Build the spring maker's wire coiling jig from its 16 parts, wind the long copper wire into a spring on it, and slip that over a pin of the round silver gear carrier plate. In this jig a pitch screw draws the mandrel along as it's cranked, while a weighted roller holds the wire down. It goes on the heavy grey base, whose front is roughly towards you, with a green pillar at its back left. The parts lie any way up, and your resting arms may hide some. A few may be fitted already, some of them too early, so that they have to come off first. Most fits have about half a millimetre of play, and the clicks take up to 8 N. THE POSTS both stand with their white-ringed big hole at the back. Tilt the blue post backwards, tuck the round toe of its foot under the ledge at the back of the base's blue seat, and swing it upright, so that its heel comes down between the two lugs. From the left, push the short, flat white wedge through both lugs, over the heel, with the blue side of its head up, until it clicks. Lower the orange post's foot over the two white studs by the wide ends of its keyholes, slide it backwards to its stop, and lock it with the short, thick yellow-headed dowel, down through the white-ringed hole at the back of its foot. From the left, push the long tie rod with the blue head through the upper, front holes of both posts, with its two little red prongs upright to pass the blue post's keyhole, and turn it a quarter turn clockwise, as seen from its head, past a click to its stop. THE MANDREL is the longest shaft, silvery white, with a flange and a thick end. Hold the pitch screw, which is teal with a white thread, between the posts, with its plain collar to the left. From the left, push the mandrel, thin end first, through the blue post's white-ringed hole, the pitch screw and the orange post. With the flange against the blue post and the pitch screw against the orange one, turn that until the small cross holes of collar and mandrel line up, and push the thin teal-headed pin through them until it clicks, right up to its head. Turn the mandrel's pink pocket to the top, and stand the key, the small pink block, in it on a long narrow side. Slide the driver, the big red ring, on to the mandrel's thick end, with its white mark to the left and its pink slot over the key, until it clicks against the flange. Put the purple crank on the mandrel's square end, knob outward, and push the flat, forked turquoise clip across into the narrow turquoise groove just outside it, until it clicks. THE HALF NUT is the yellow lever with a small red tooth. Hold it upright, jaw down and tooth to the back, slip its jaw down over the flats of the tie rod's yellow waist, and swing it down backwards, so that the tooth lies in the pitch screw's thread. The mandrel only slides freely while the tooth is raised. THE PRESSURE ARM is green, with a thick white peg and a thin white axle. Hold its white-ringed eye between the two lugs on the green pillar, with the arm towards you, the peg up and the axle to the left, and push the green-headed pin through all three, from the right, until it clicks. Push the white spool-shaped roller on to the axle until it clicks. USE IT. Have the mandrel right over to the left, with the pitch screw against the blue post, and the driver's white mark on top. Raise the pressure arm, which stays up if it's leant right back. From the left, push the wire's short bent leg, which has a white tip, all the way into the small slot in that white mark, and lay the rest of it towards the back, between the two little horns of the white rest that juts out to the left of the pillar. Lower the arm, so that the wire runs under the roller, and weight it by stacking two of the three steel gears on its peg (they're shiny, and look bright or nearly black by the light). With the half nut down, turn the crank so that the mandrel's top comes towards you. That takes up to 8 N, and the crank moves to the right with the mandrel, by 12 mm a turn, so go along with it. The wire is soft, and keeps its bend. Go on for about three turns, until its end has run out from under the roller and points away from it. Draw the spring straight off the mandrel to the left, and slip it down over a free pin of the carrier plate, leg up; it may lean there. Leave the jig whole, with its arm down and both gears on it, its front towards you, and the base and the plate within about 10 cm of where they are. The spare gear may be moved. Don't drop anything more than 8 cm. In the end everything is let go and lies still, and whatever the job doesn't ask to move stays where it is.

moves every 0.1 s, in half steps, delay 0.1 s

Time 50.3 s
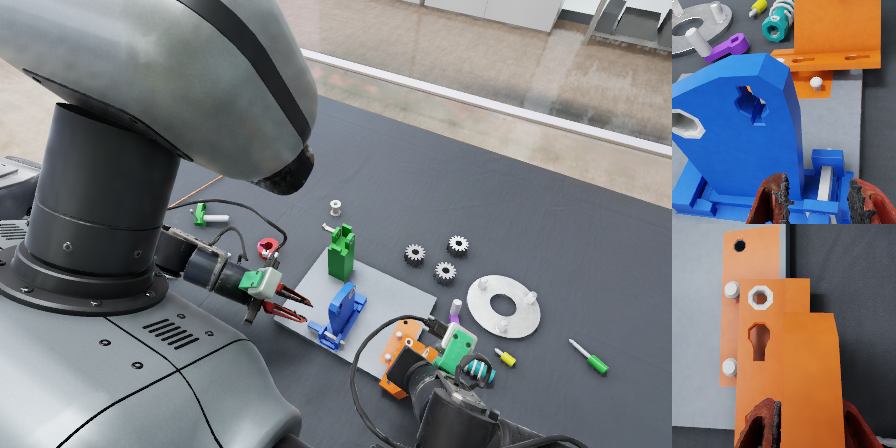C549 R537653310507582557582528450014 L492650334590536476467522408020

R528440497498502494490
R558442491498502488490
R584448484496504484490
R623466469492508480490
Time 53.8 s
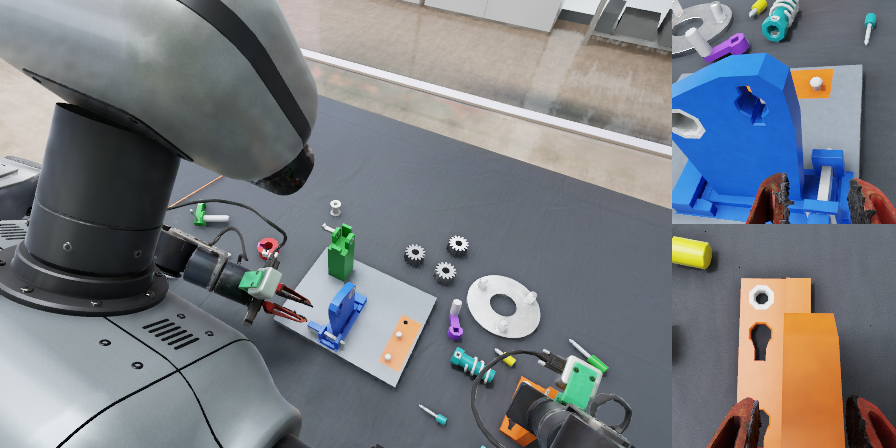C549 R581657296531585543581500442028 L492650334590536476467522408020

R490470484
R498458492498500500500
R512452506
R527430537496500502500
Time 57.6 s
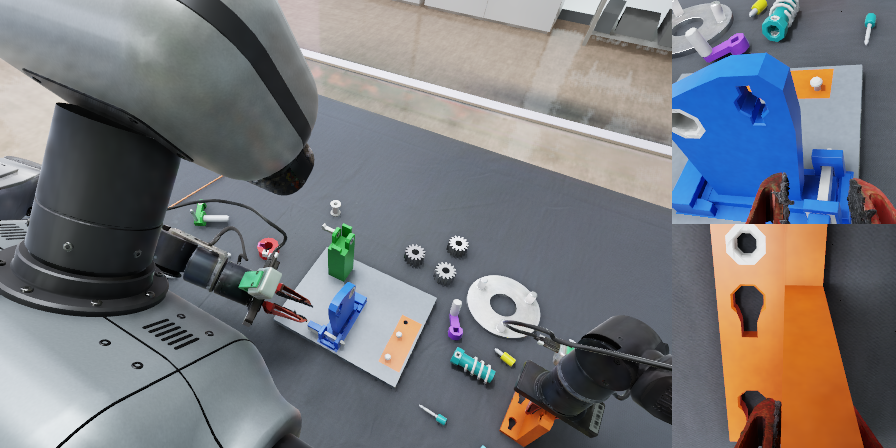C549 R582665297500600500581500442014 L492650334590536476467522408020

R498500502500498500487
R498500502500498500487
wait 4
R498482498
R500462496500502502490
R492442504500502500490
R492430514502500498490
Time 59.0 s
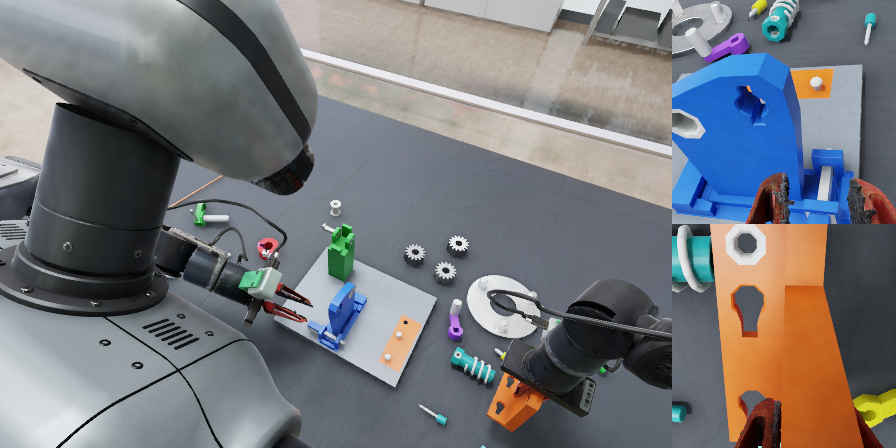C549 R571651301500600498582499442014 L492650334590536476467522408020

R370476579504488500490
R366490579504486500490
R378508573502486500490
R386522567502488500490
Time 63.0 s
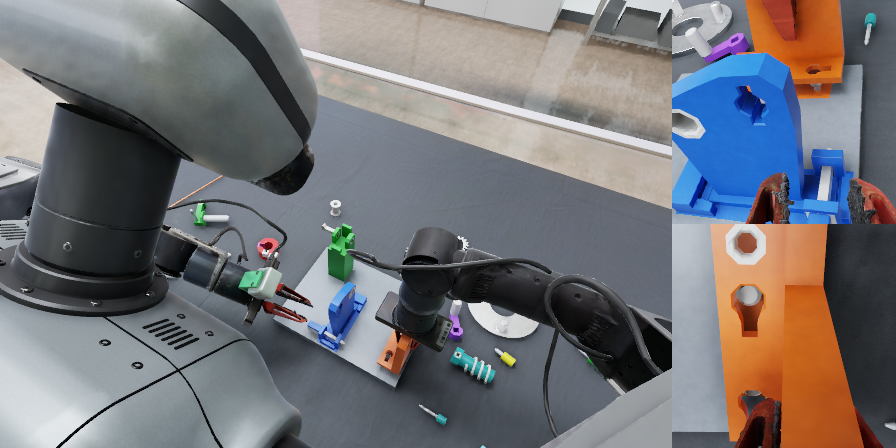C549 R534658323501600500586499450014 L492650334590536476467522408020

R496498500
R496498500
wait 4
R498504500500498502490
R498510500
R498516500
R496522498
R496524498
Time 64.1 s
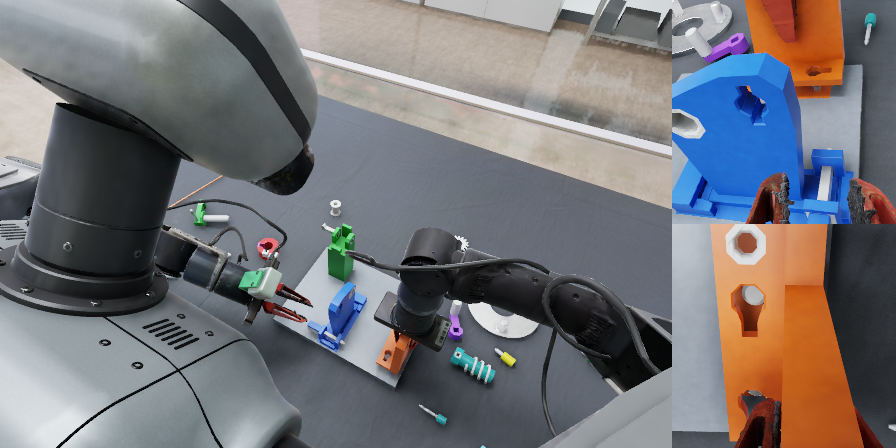C549 R533659323501600500587499450014 L492650334590536476467522408020

R496524498
R496516498
R494510498
R494506498
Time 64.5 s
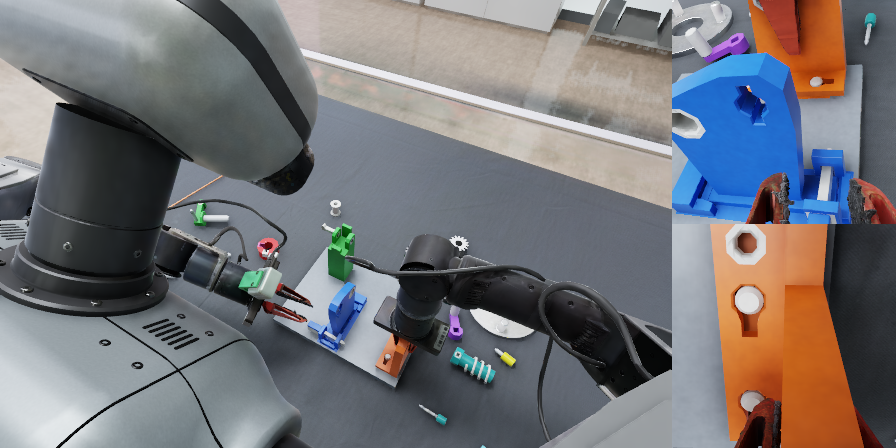C549 R533661323501600500587499450014 L492650334590536476467522408020

R494506498
R494506498
R496504500
hold
hold
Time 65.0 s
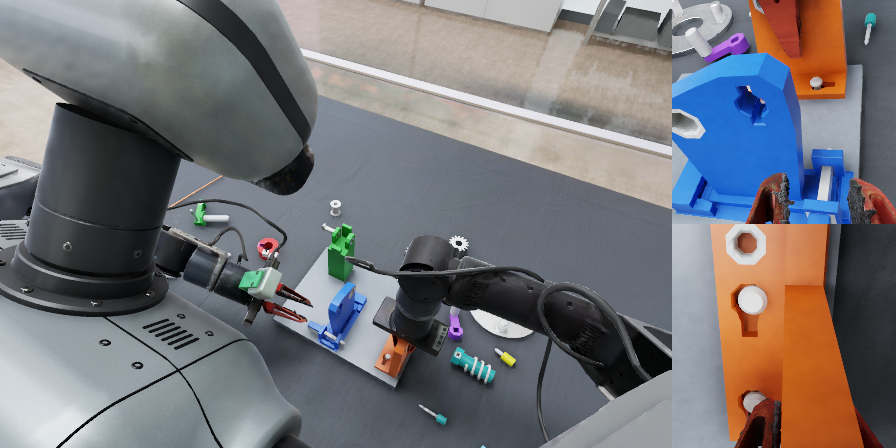C549 R533662323500600500587500450014 L492650334590536476467522408020

hold
R500500500500500500531
R500500502500500502531
R500500500500500500524
R504500500500500498506
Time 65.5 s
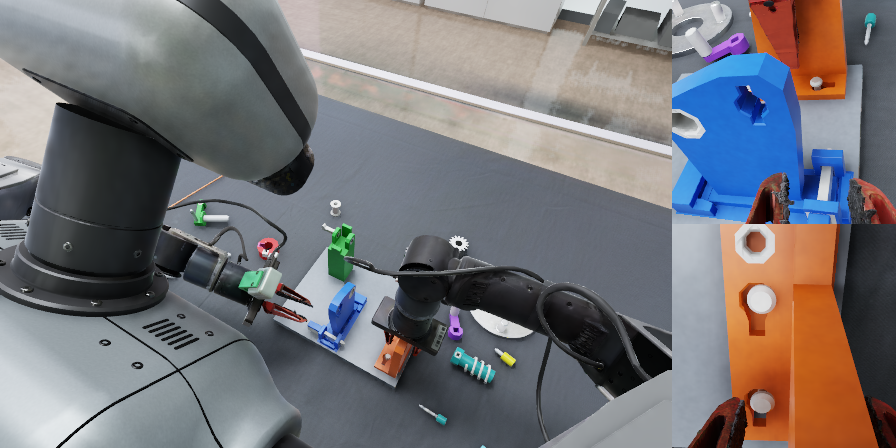C549 R532662323499600500587501451037 L492650334590536476467522408020

R498494482506502500500
R493488468512504500500
R485490450530506501500
R483494444544510501500
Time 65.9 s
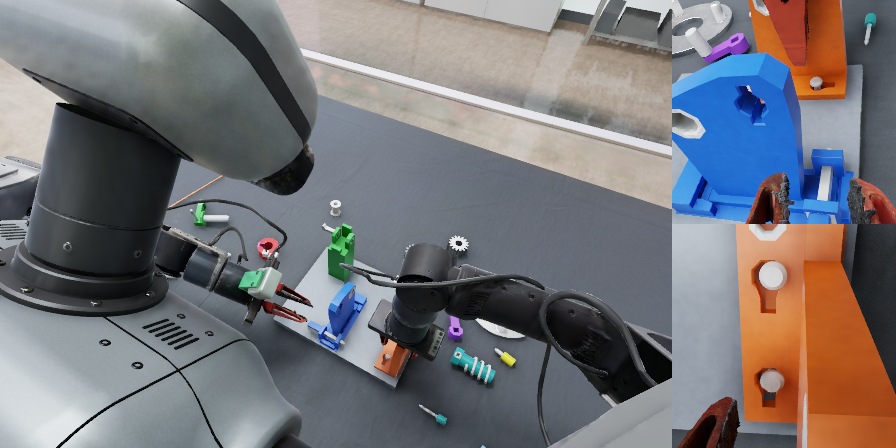C549 R530660321499600510587505450042 L492650334590536476467522408020

R480506431550508505500
R482518432552508507500
R488526434540510507460
R490530436524508505460
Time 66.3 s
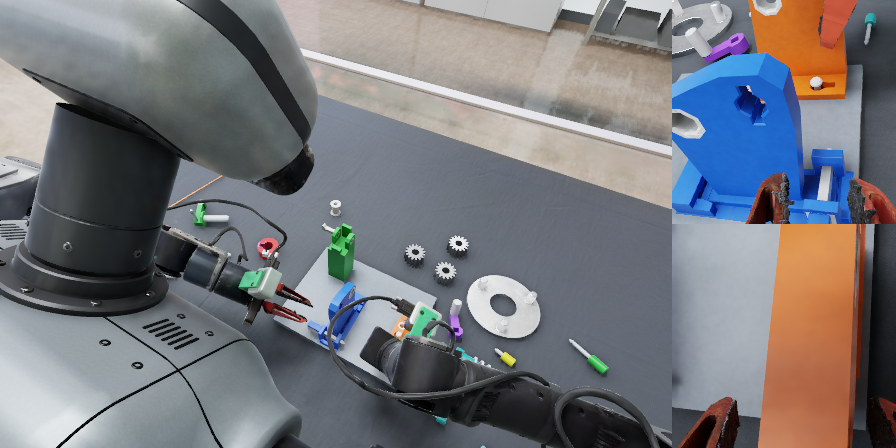C549 R526658316499587548584527453036 L492650334590536476467522408020

R497536460508506502470
R503542478498502502490
R506536496
R508530502
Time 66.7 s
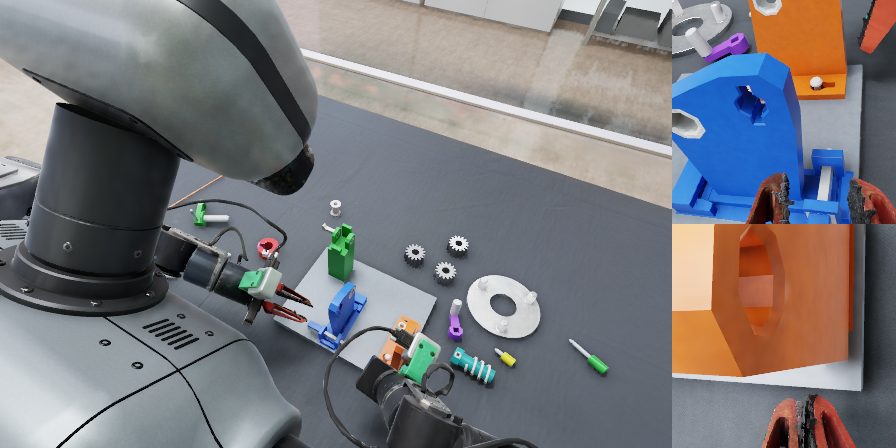C549 R525663310498583555582533454000 L492650334590536476467522408020

R502518500
R500508498
hold
hold
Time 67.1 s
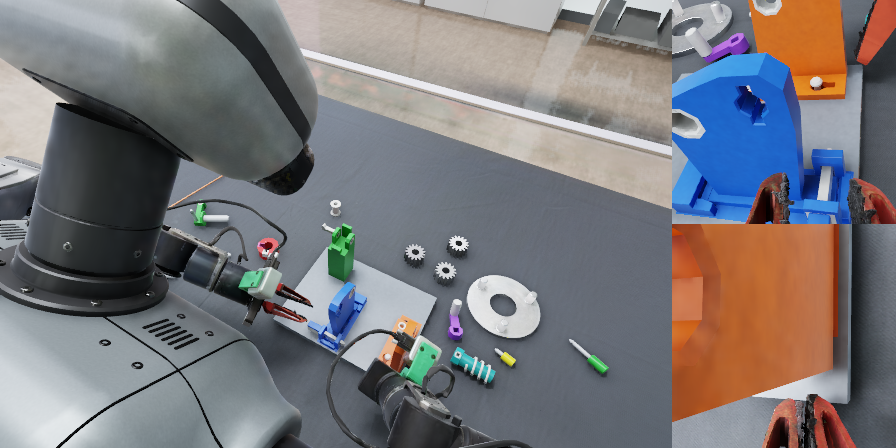C549 R526666311499584555582532453000 L492650334590536476467522408020

hold
R504502508
R510500516500502502500
R519496526502502500500
R529492537506502496500
R527494533504502496500
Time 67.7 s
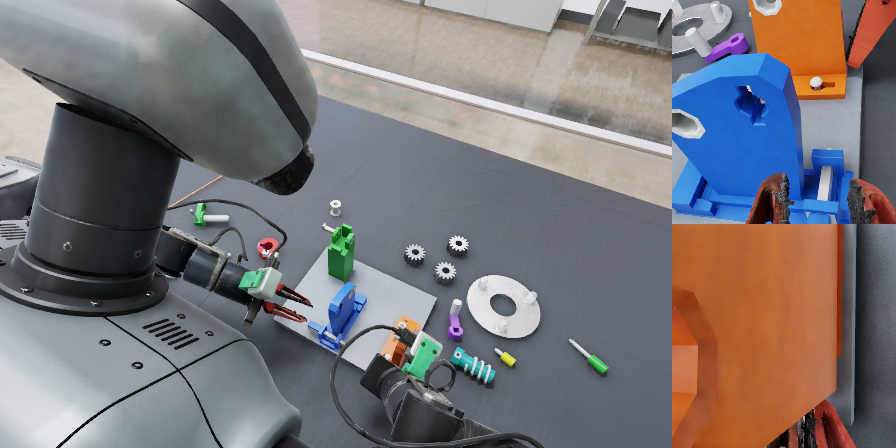C549 R527667313498583555582533453000 L492650334590536476467522408020

R521494525
R516494516
R510494510
R508496506
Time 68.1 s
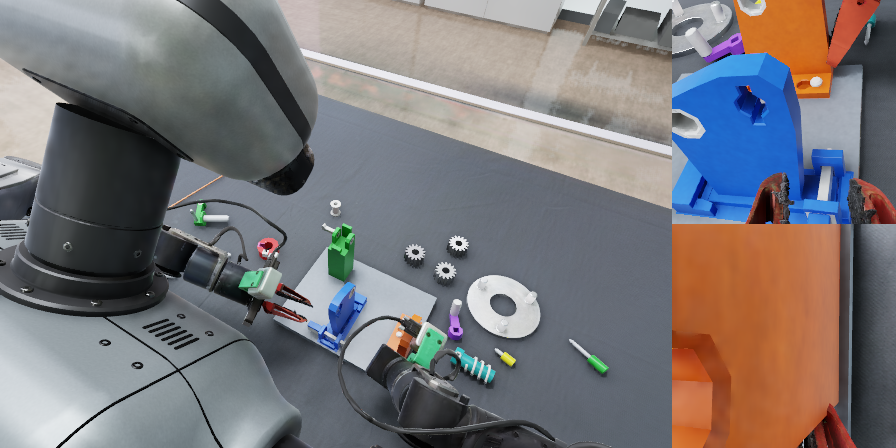C549 R529666316499583555582532453000 L492650334590536476467522408020

R508496506
R508496506
R508496506
R508496506
R508496506
R508496506
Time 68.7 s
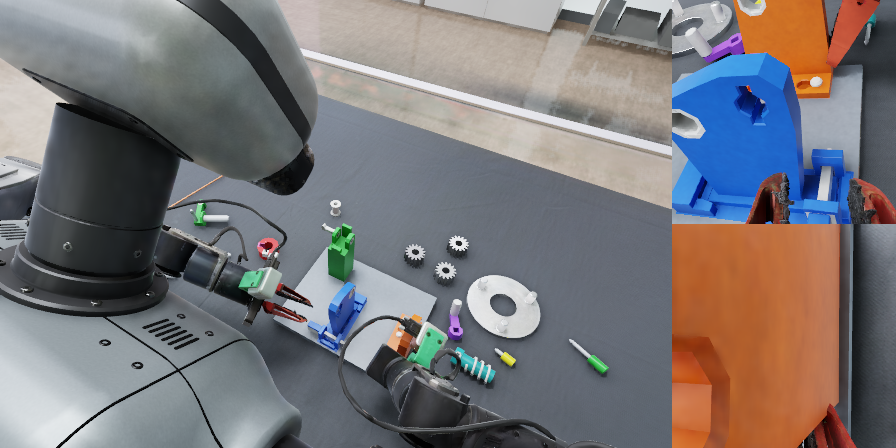C549 R529666316498584555582532453000 L492650334590536476467522408020

R508496506
R508498506
R506498506
R496498490 L506504512500504498500
R487500476500498500500 L513510524500506496500
R487486468 L521520547494504498500
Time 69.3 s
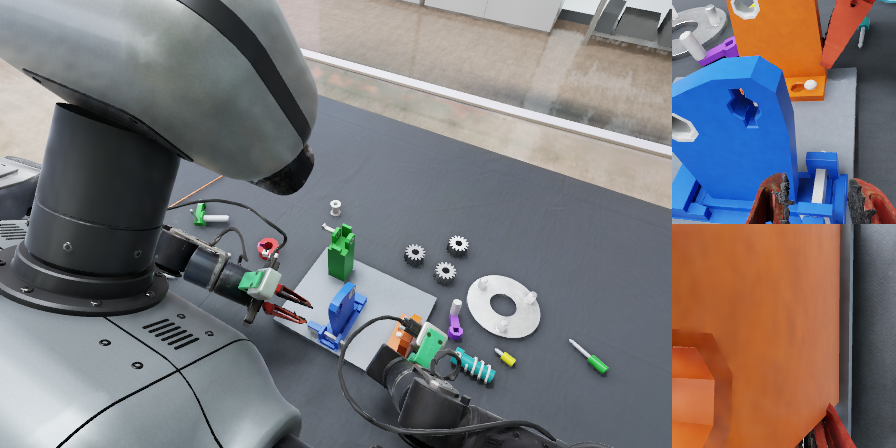C549 R529666316499583556582533453000 L492650333590536475466521409020

R491476460494500504500 L525522559488504498500
R491474460492492502530 L528524563478498493500
R493478464490484498530 L528526565470492491500
R499482466486468488522 L527526557472488489500
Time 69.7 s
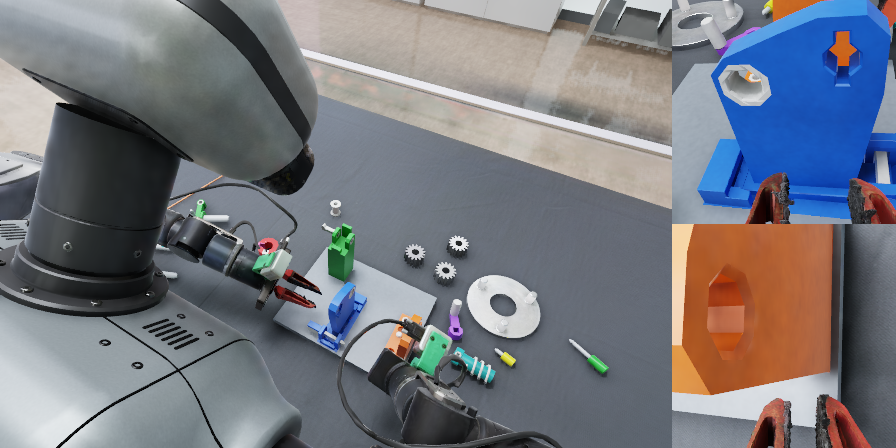C549 R529661312499583556584532456016 L496655344591529470465512407020

R505482468482454482505 L525524551476486489500
R523482473479442477500 L517520532486492494500
R539484475475434473500 L513516522494494496500
R555486479473432473500 L508506510
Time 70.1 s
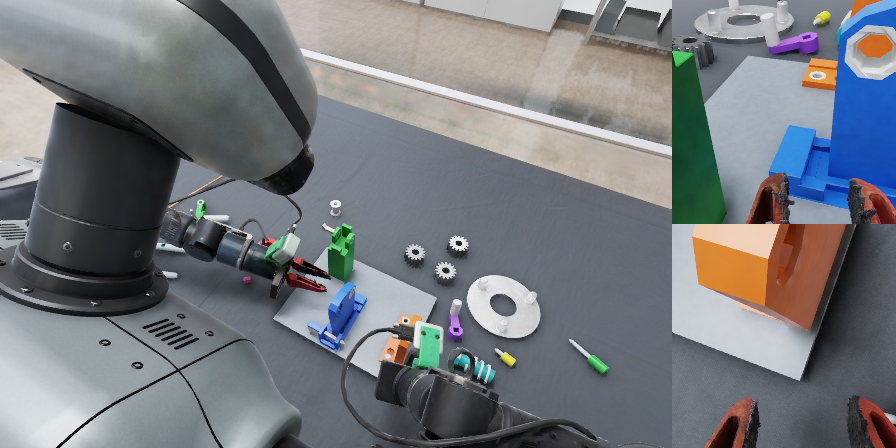C549 R532658307494589544598514486029 L500659354595520475474501403020

R560488481469432477500 L504504500
R566492484466436489500
R570496488464440497500
R574500490466452511500
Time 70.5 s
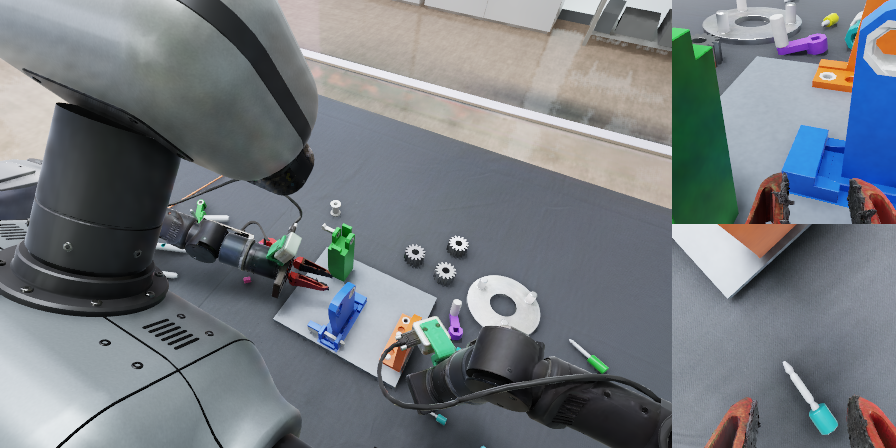C549 R543657303490598520593503536029 L501660355595520476475501403020

R570502490465460523500
R570504492473474537500
R566508494479484549500
R566514492493498556500
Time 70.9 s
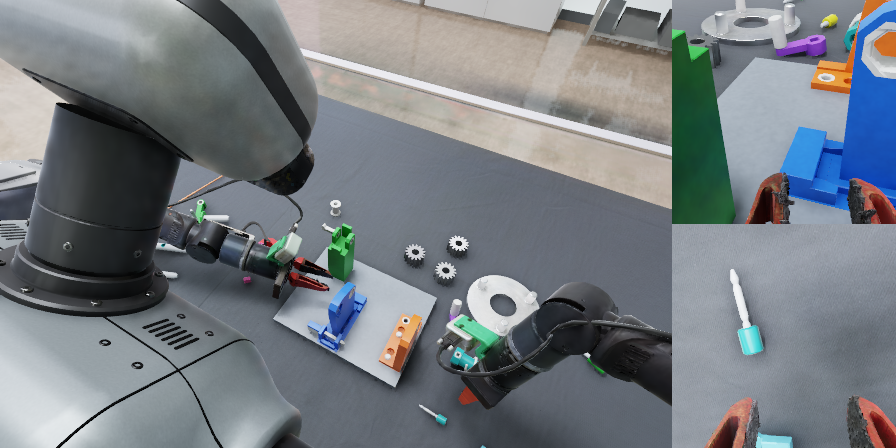C549 R556657302475597497578522559029 L501660355595519476475501403020

R562518492501508560500
R562522490515516560500
R558526493527520559500
R556530493537524549500
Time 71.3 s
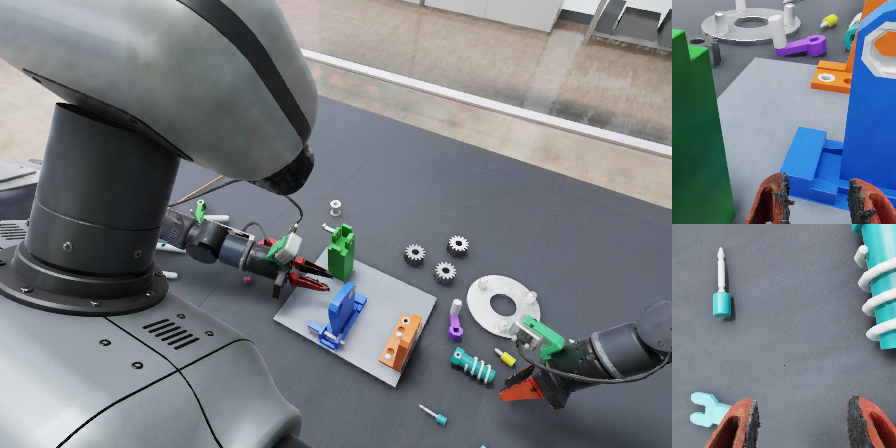C549 R572658304437577503561547564029 L501660355595519476475500403020

R554534497545528541500
R546536501553530529500
R540540505556530519500
R528540507554530509500
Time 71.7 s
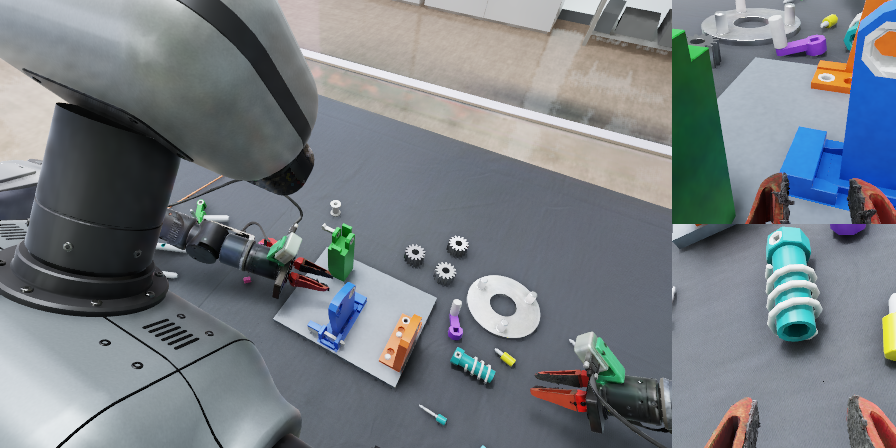C549 R585661308425552540561532572029 L501660355595519476475500403020

R522542511552530503500
R500538512542524503500
R486538514532520503500
R474530513522512505500
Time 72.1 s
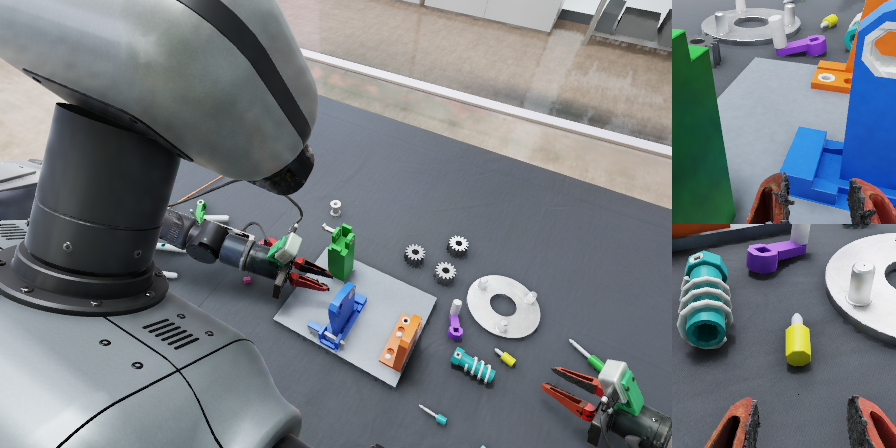C549 R592664311435533568573503568029 L501660355595519476475500403020

R468524511514508506500
R474516505506504506500
R480514500500502508500
R486510498498500506500
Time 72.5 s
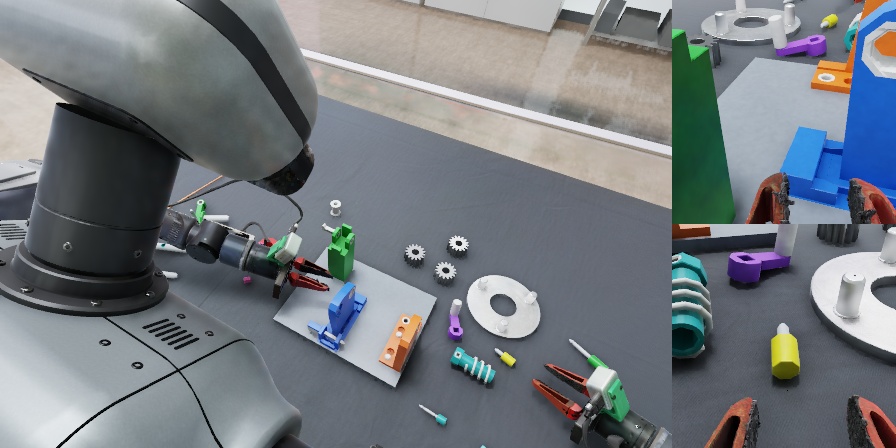C549 R590667313438527574576497565029 L501660355595519476475500403020

R484510500498500506500
R486506500500502506500
R486506500500502506500
R490506498
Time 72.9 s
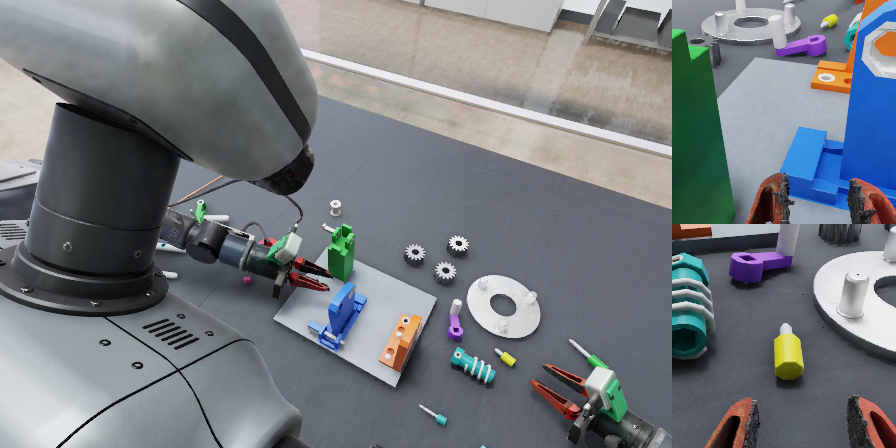C549 R590667313438527574576498565029 L501660355595519476475500403020

R492504500
R496502502
hold
hold
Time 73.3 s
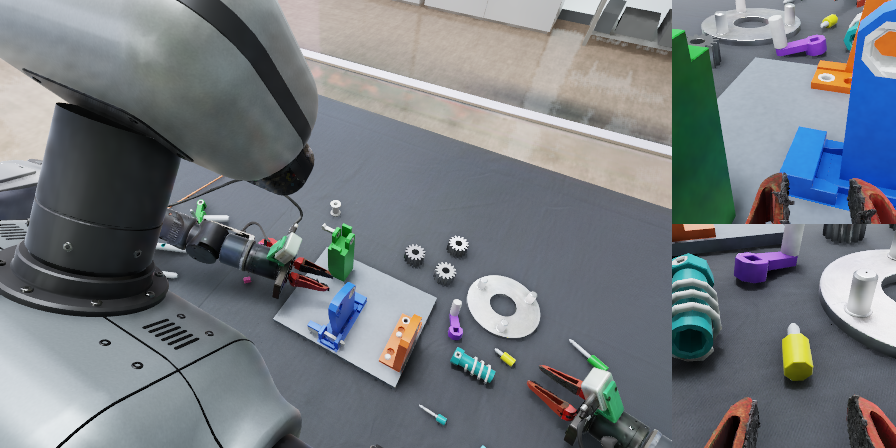C549 R589668313438526574576499565029 L501660355595519476475500403020

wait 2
R496504508500496500500
R490506518498494498500
R477510533498492496500
R471510545500490496500
